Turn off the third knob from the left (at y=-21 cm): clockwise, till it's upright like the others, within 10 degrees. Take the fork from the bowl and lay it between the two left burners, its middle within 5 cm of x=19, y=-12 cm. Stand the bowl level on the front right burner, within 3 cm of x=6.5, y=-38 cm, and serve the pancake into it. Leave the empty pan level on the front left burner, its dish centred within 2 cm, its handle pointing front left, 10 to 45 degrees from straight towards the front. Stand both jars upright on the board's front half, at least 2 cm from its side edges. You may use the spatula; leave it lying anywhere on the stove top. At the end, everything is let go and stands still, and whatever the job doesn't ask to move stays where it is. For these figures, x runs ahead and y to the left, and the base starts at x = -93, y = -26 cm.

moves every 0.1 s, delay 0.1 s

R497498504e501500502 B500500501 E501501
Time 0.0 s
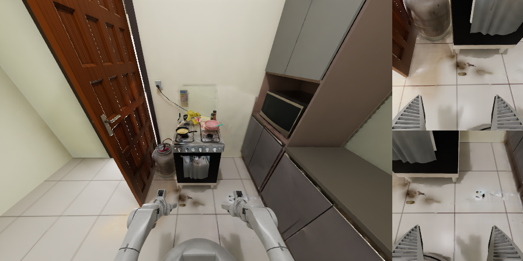C532 R562716347500587548600500499119e552609231 L451715348500586550600499501118e439609229 E500533

R490491515502497501500e502501506
R478480531505494502500e505502512
R469468546508492502500e508503518
R459457558510490503500e510503525
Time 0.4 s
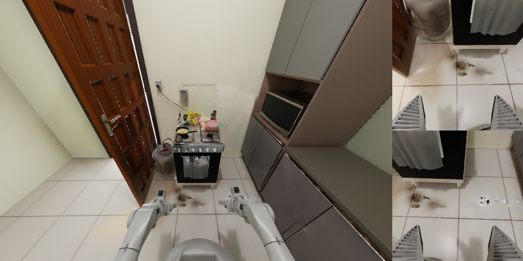C532 R553709358494584553600502507119e554610236 L451715348500586550600499501118e439609229 E500533

R452446566511487503500e513503532
R444436568512484502500e516501538
R439429565513482501500e519499542
R437425559514481500500e521496546
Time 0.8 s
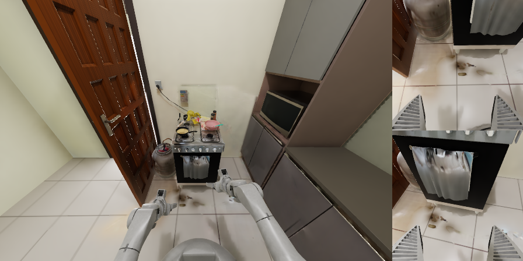C532 R532689379480576562597504526119e559610247 L451715348500586550600499501118e439609229 E500533

R438424551513480499500e524492549
R441426541512478497500e526487553
R449431531511478494500e529482555
R459440522510479491500e531476555
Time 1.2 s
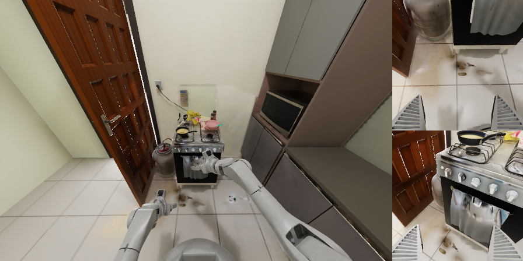C532 R503661395461566564584497555119e568606265 L451715348500586550600499501118e439609229 E500533

R473451515508480489500e534470554
R489462510506482487500e536464552
R509472509505484485500e538458548
R528479509503487483500e539452543
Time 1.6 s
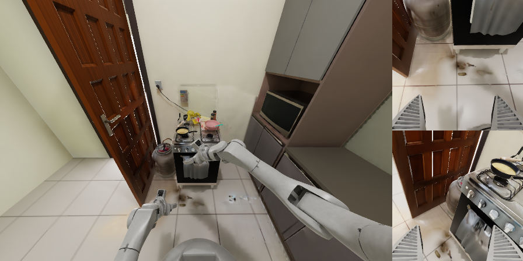C532 R490646396453568556562480576119e581594285 L451715348500586550600499501118e439609229 E500533

R547484510501492482500e539447538
R564486511499495482500e540443531
R580486513498499483500e541441522
R591483511497503484500e540440513
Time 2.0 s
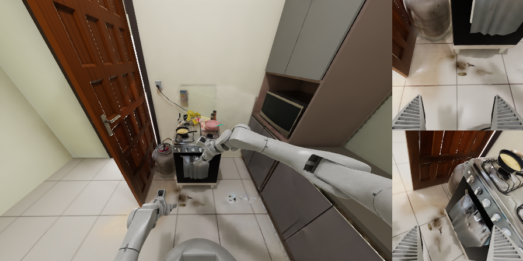C532 R508644396464580549545469584119e596575298 L451715348500586550600499501118e439609229 E500533

R598479507496506485500e538441505
R600475502495509488500e536443497
R598473496494512491500e534447490
R592471490494514494500e531452483
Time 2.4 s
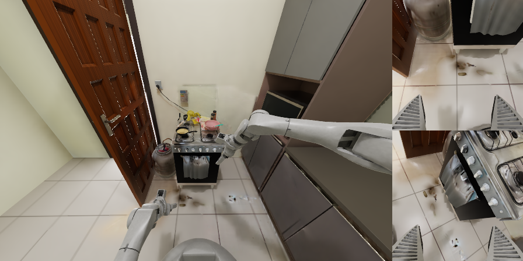C532 R546641393484589542546469583119e612553299 L451715348500586550600499501118e439609229 E500533

R583470484494514497500e529458478
R572472478494515500500e526464474
R560474475495515502500e522471472
R548476473495514504500e519477471
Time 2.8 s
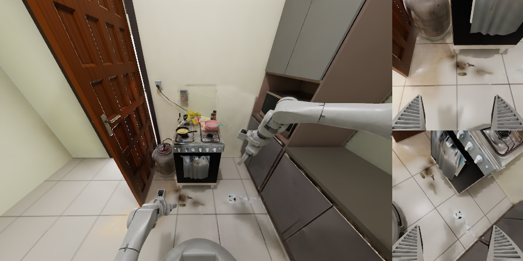C532 R578634383495594533561477576119e623537291 L451715348500586550600499501118e439609229 E500533

R535480472495513506500e516482472
R524483474496512507500e513487474
R514485476497510508500e510492476
R507487478497509508500e508495479
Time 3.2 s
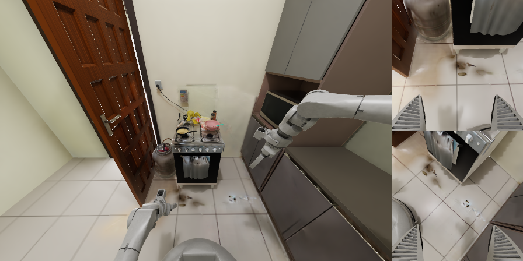C532 R592629370492596526575488565119e629531280 L451715348500586550600499501118e439609229 E500533

R502489482497507507500e506498483
R500492487498505505500e504499487
R499496488498504504500e503500490
R499497494499503503500e502500494
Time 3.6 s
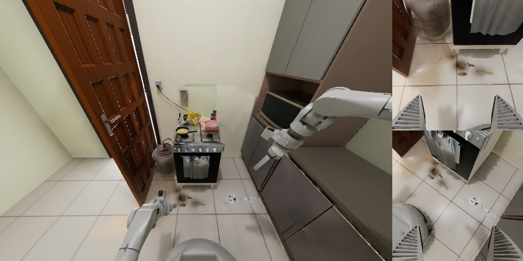C532 R592626363486596523581498559119e631530273 L451715348500586550600499501118e439609229 E500533

R500499497e501500497
hold
hold
hold
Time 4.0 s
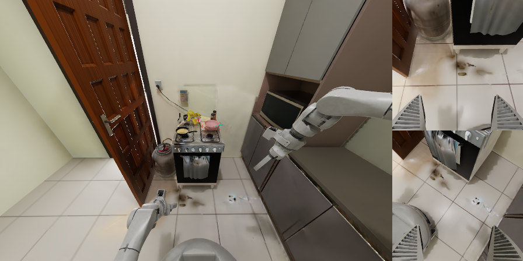C532 R592626362485596523582499557119e632530272 L451715348500586550600499501118e439609229 E500533

hold
L504501500500500499500e500500500
L516502499501501496500e498499498
L533502497502503491500e496499495
L545501493502504487500e494498492
